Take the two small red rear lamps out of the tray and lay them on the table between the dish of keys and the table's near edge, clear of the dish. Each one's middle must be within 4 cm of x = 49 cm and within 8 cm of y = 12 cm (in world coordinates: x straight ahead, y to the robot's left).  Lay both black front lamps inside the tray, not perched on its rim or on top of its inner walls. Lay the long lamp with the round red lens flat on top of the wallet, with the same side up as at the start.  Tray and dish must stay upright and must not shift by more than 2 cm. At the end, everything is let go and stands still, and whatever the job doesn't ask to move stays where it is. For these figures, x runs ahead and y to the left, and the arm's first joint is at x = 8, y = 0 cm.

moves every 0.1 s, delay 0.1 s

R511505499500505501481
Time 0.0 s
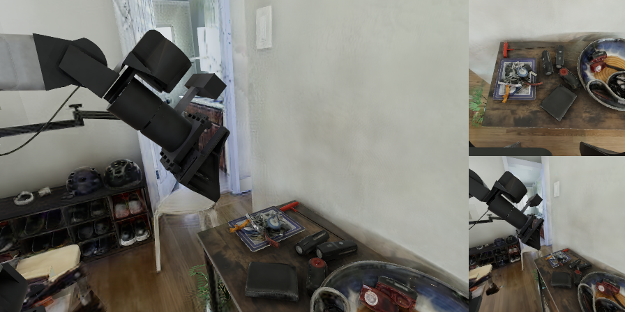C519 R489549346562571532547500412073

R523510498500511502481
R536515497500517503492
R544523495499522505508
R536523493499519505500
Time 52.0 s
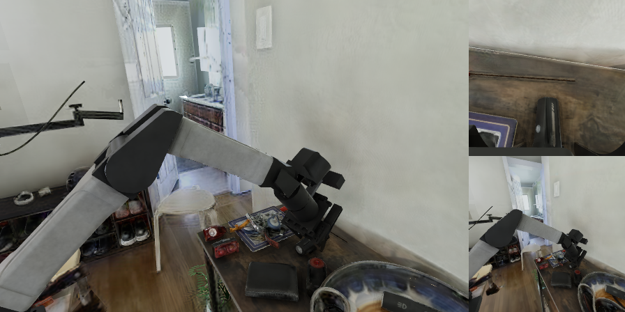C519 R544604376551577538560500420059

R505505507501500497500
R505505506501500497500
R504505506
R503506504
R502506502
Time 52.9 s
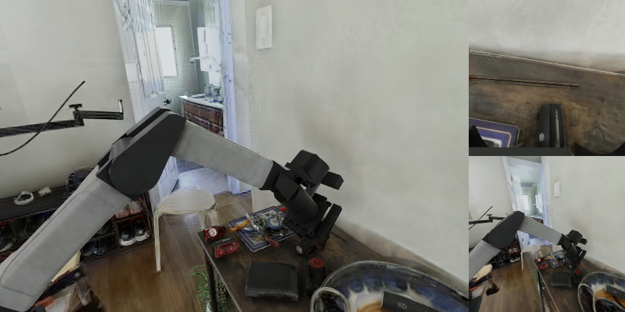C519 R546605378552575540561500420059

R499500498
R499500498
R499500498
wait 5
R499501499500500501460
R499500498500500501460
R499500499500500500460
R499500499500500500468
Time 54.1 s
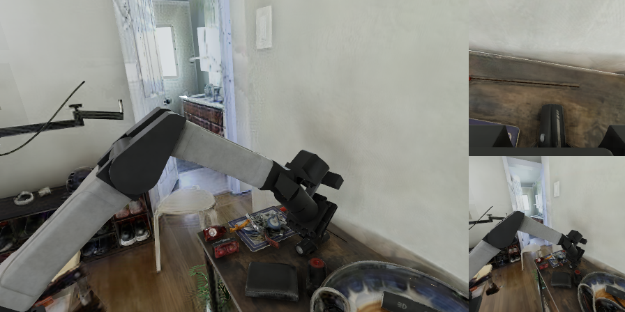C519 R546605378553575540561500420033

R499500499500500500468
R499501499500500501468
R501483500500502501490
R502465501499504501490
R504441501499507501490
R509419502500509500490
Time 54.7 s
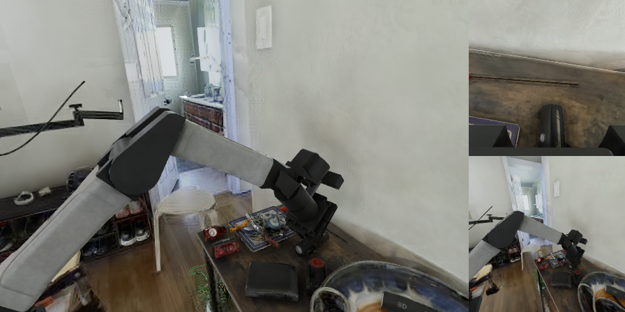C519 R545603377551577538559500420033

R510429504502507498490
R507437496502512498490
R500454484500518502490
R497462474500524504490
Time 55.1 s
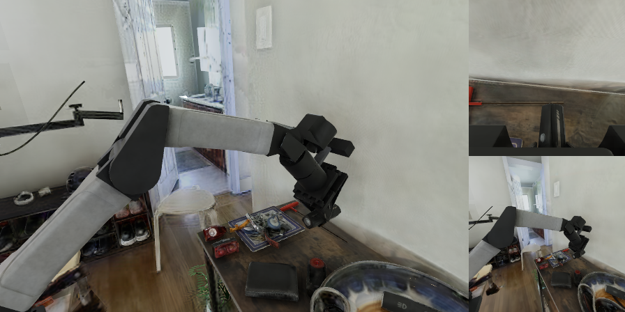C519 R550586378556575534552499415033

R504460471501527501490
R507466469502528499490
R508468466502529498490
R510469463503530496490
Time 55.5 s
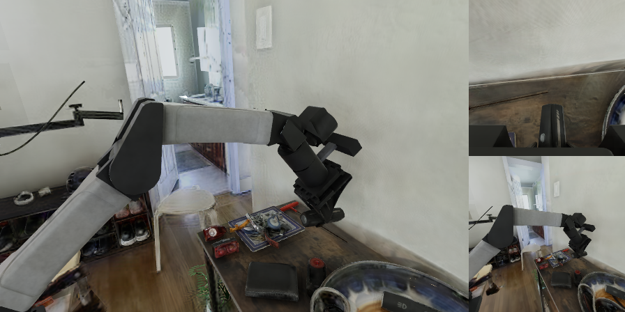C519 R549583372558579519533499405033

R511468462503530495490
R511468463503530494490
R509468464503530494490
R508468465503529494490
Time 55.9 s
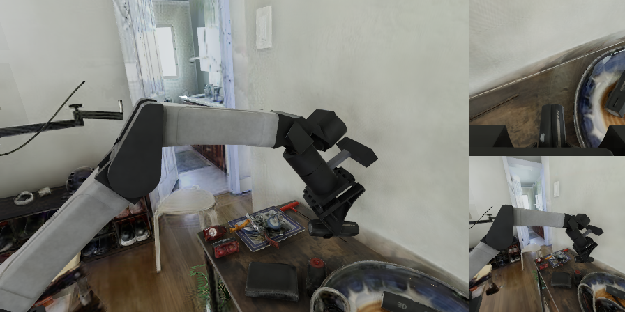C519 R551584361560580502506498400033

R509467465503529494490
R510467465503530493490
R512469464503530492490
R511482463502530494490
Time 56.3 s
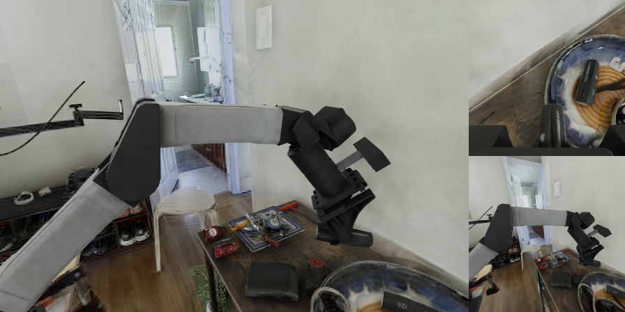C519 R553580351561578486479499402033

R508495462501530497490
R509511462500529499490
R507525461500529500490
R503522470499522501490
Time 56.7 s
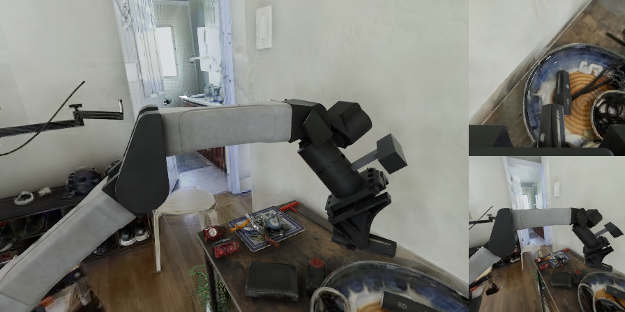C519 R557578341559575471454503411033

R502526477499516500490
R506523484500511498490
R509522488500509496490
R513517490501508494490
